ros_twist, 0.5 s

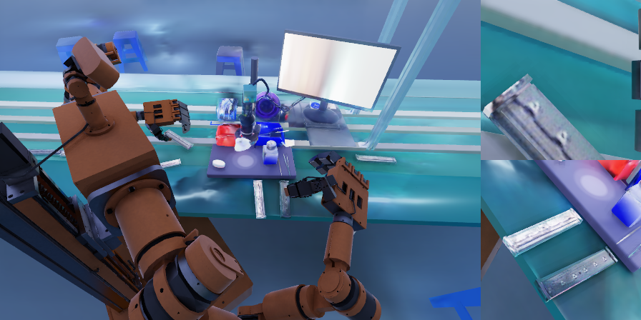R 408 -306 264, -46 54 -70, -78 12 61, 114, tips -129 -32 146, -226 -161 109, -204 -194 106, -176 -220 93. L 281 420 41, -1 31 -95, 90 42 13, 65, tips -133 56 132, -158 129 128, -134 157 128, -108 181 116. Camera 9 -557 845, 40 56 -72, 82 -58 0

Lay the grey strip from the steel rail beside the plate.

right_twist: {linear: {x: 0.000, y: 0.000, z: 0.000}, angular: {x: 0.00, y: 0.00, z: 0.00}}
right_gripper: {position: 0.114}
right_thumb: {thumb_x: 0.000, thumb_y: 0.000, thumb_z: 0.000}
right_index: {index_x: 0.000, index_y: 0.000, index_z: 0.000}
right_middle: {middle_x: 0.000, middle_y: 0.000, middle_z: 0.000}
right_ring: {ring_x: 0.000, ring_y: 0.000, ring_z: 0.000}
left_twist: {linear: {x: 0.003, y: -0.012, z: -0.041}, angular: {x: 0.00, y: 0.00, z: -0.01}}
left_gripper: {position: 0.053}
left_thumb: {thumb_x: -0.001, thumb_y: 0.002, thumb_z: -0.002}
left_index: {index_x: 0.019, index_y: -0.018, index_z: -0.001}
left_middle: {middle_x: 0.023, middle_y: -0.022, middle_z: 0.000}
left_ring: {ring_x: 0.020, ring_y: -0.021, ring_z: 0.001}
